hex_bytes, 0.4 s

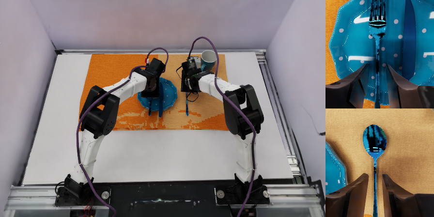R 129 921 658, -3 79 61, 100 5 -2, 22. L -48 931 624, 1 88 48, 100 1 -3, 27. Camera 964, 1 86 51, 100 -1 0

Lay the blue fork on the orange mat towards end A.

8327F57EB80280B7FFBC67FB8028097FD8087FFB18
